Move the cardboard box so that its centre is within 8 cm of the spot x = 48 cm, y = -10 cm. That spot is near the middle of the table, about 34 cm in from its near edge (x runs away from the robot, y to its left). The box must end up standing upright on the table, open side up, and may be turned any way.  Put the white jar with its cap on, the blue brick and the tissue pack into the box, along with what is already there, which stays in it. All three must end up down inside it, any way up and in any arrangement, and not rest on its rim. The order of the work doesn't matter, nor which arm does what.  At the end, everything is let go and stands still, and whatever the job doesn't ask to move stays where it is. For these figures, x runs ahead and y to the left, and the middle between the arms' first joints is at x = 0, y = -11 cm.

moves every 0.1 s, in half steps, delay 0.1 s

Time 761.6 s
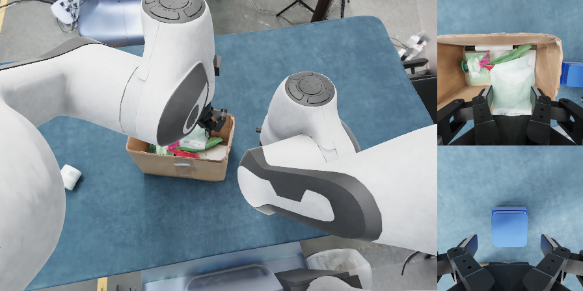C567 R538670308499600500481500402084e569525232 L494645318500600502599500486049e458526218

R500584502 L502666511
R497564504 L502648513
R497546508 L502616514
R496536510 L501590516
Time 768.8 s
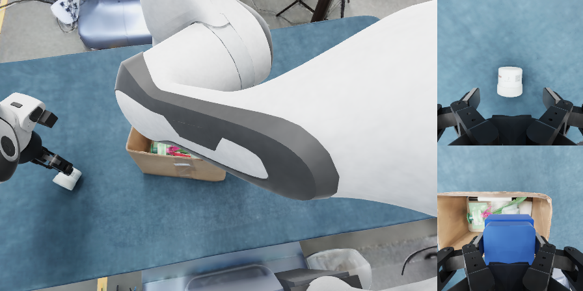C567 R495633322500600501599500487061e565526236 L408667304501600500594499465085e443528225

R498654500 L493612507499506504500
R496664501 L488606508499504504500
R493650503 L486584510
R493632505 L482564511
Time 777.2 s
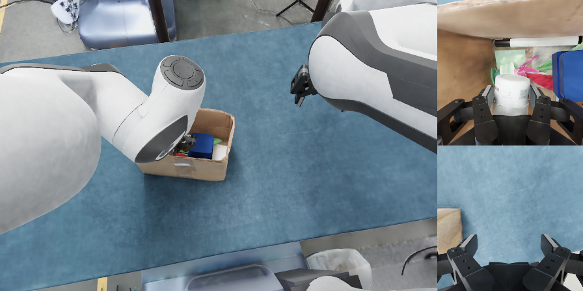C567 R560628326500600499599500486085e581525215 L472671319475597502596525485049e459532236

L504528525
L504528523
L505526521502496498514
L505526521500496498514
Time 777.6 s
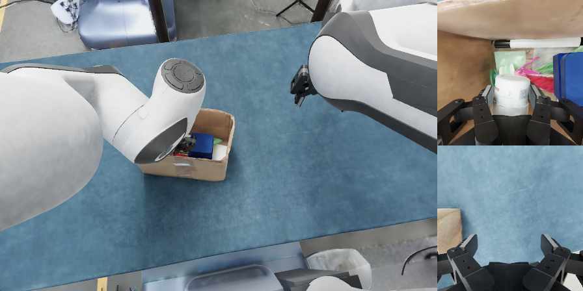C567 R560628326500600499599500486085e581525215 L472673320475597503596525486049e459532237

L505522521501498496514
L505520521501498496509
L505496521
L505472521
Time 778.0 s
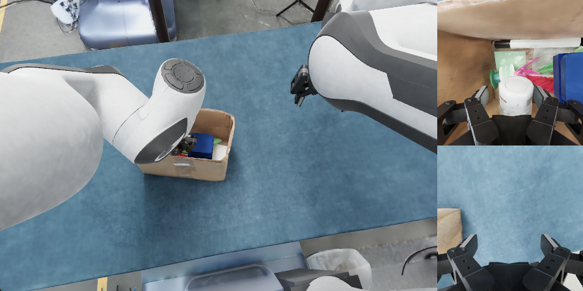C567 R560628326500600499599500486085e581525215 L472673320475597503596525486063e458532237

L505426519
L504384515
L503348509
L506330503
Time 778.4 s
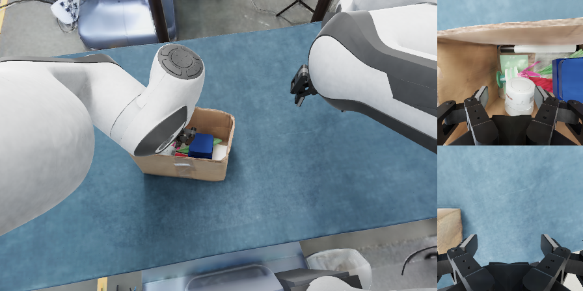C567 R560628326500600499599500486085e581525215 L472661323475597503596525487063e458529230

L488332488499498492500
L471344477496498485500
L442376460495500469522
L413404451493500456522
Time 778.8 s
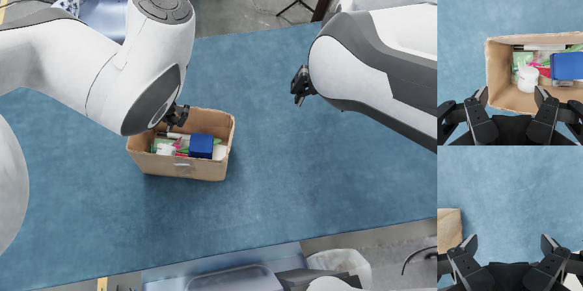C567 R560628326500600499599500486085e581525215 L469635320479598503597521487065e455525213

L408440454493498458520
L416468455494498464508
L456490470496498475500
L491502484497500483500
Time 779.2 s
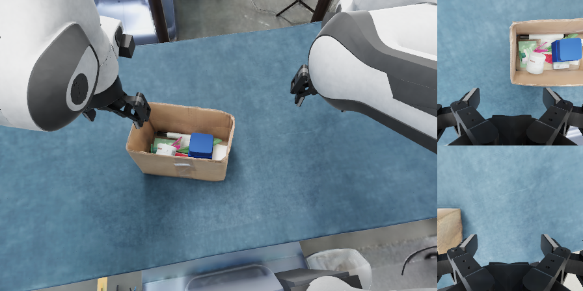C567 R560628326500600499599500486085e581525215 L454626314496600501599504487085e452524201

L511508496498500489500
L516508501497500493500
L516506503499500494500
L515504505499500494500
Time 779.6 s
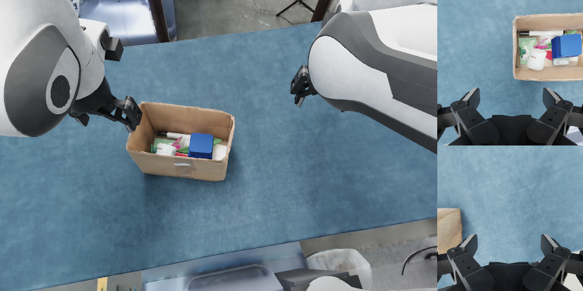C567 R560628326500600499599500486085e581525215 L454627313498600500599502487085e451524199

L510504504
L503504505
L499504506
L497504506
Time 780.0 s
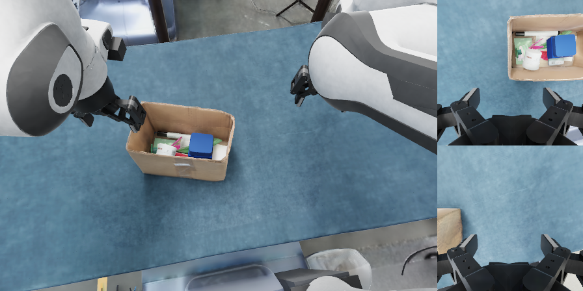C567 R560628326500600499599500486085e581525215 L456627313500600500599500486085e451524199

L495504505
L497504506
L497502506
L499500506
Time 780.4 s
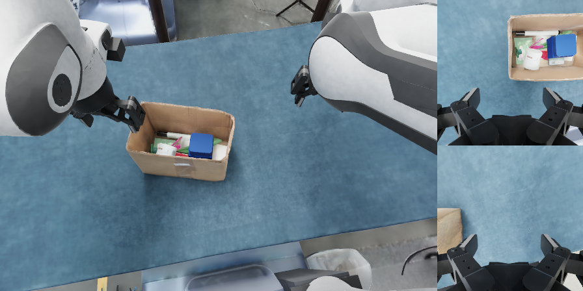C567 R560628325500600499599500486085e582525214 L455627313500600500599500487085e451524200

L501498506
L501498506
L501498506
L501498504
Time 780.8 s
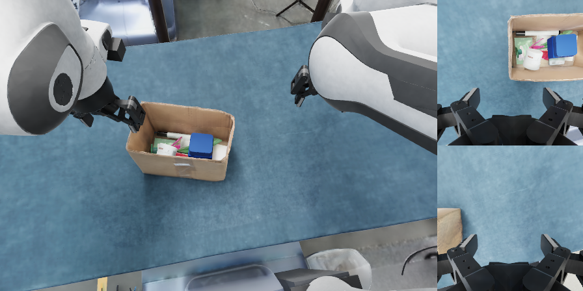C567 R560628325500600499599500486085e582525214 L455627313500600500599500487085e451524200

hold
hold
hold
hold
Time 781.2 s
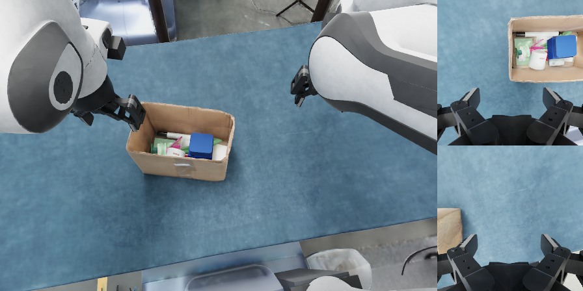C567 R560628325500600499599500486085e582525214 L455627313500600500599500487085e451524200

hold
hold
hold
hold
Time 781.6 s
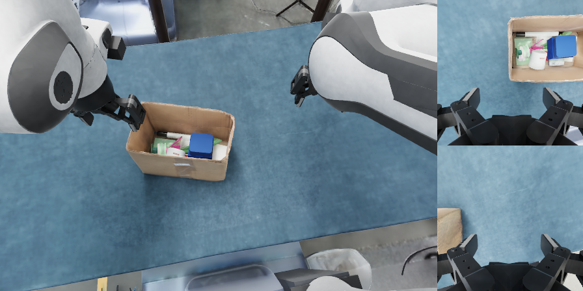C567 R560628325500600499599500486085e582525214 L455627313500600500599500487085e451524200

hold
hold
hold
hold
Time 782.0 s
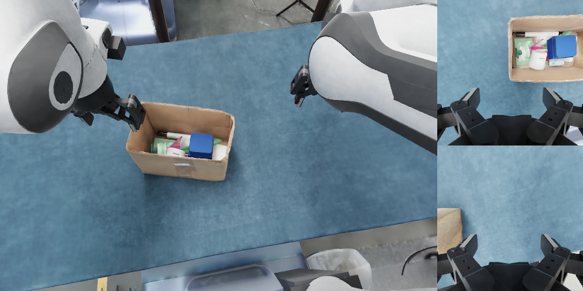C567 R560628325500600499599500486085e582525214 L455627314500600500599500487085e451524200

hold
hold
hold
hold
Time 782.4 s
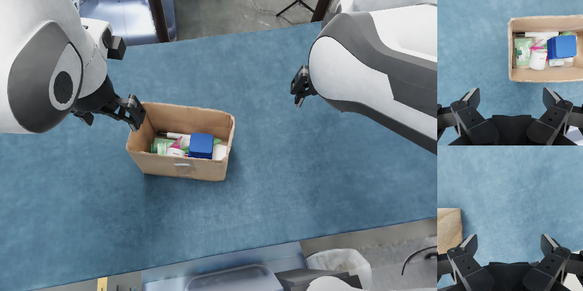C567 R560628325500600499599500486085e582525214 L455627314500600500599500487085e451524200

done
